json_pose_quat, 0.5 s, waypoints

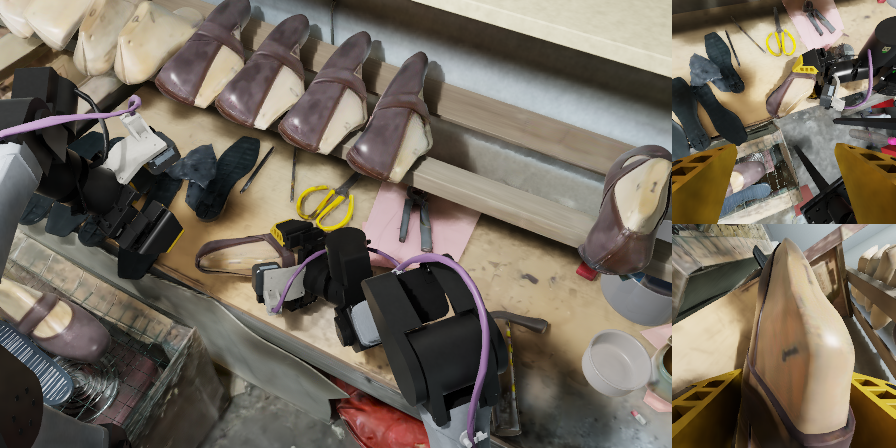R 388 132 57, 39 87 -31, 52 7 85, 80. L 298 258 243, 38 -33 -86, -52 -85 10, 93. Camera -78 -79 814, 59 14 -80, 24 -97 1
{"right": {"position": [0.388, 0.132, 0.057], "rotation": [0.010, -0.347, -0.730, -0.588], "gripper": 0.080}, "left": {"position": [0.298, 0.258, 0.243], "rotation": [0.116, 0.932, -0.248, 0.237], "gripper": 0.093}}

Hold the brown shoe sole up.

{"right": {"position": [0.382, 0.130, 0.101], "rotation": [-0.074, -0.133, -0.723, -0.674], "gripper": 0.039}, "left": {"position": [0.314, 0.236, 0.198], "rotation": [0.200, 0.846, -0.428, 0.247]}}
